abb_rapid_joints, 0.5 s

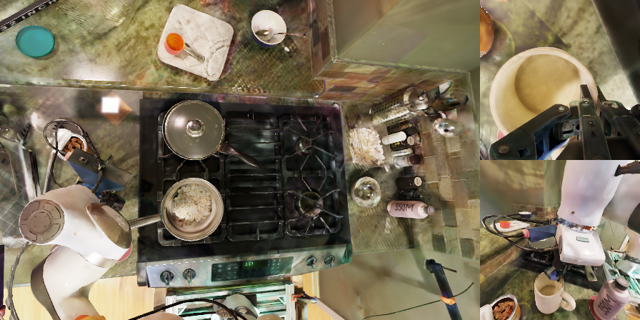R joints 71 13 -27 -113 -3 130 -108, 458 416 113, 18 -3 -98, -43 -90 -5, 8. Camera 444 216 929, 13 -23 -96, -1 -97 23
MoveAbsJ [70.7,12.6,-27.1,-113.0,-2.8,129.7,-107.9], vmax, fine, tool0;
g_MoveTo 8.2;

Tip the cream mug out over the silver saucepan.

MoveAbsJ [70.2,17.2,-26.9,-112.6,-3.6,131.6,-110.2], vmax, fine, tool0;
g_MoveTo 0.2;
